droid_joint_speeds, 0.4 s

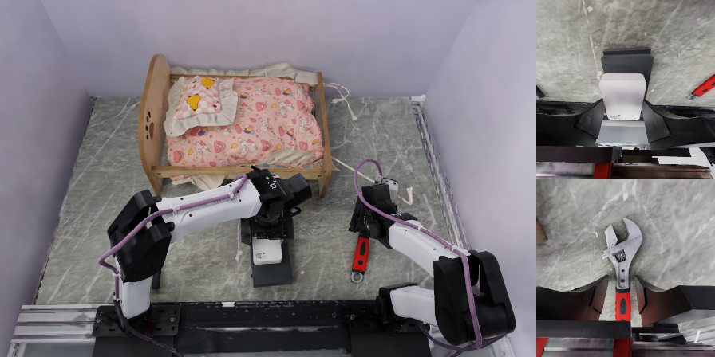R joints 11 71 24 -13 16 23, 242 -291 20, 53 -17 -83, -30 -95 0, 52. L joints -60 108 87 -64 -10 -63, 173 -8 104, 19 0 -98, 5 -100 1, 70. Camera -173 19 969, 52 -3 -86, -2 -100 3

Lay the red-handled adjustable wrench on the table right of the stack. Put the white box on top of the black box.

[0.01, -0.22, 0.26, -0.49, 0.01, 0.00, 0.40, -0.01, 0.07, -0.14, 0.22, -0.01, -0.01, 0.40]
